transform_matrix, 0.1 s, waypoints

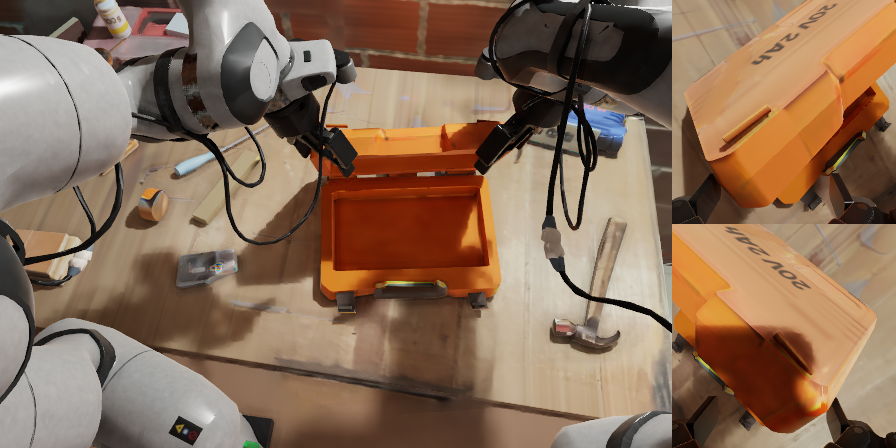R 449 -124 230, -2 30 -95, 75 -63 -21, 89. L 412 136 233, 5 -31 -95, -53 -82 23, 90. Camera -107 -6 915, 51 14 -85, 15 -99 -8
right matrix: 0.662 0.749 -0.021 0.449 0.720 -0.628 0.297 -0.124 0.209 -0.212 -0.955 0.230; gripper: 0.089
left matrix: 0.847 -0.528 0.051 0.412 -0.490 -0.816 -0.306 0.136 0.203 0.235 -0.951 0.233; gripper: 0.090

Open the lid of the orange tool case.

right matrix: 0.655 0.753 -0.067 0.499 0.732 -0.609 0.304 -0.092 0.188 -0.248 -0.950 0.245; gripper: 0.090
left matrix: 0.838 -0.546 -0.016 0.468 -0.526 -0.800 -0.288 0.126 0.145 0.250 -0.957 0.246; gripper: 0.089
